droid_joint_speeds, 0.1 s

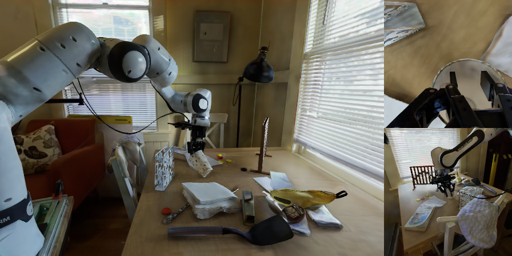R joints 14 50 16 -75 -15 111 92, 621 280 69, -19 -12 -97, 84 50 -23, 36. Camera 250 -526 424, 39 89 -21, 92 -40 1

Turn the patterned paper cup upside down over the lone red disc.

[0.08, 0.00, 0.01, -0.04, 0.00, 0.04, 0.10, 0.59]
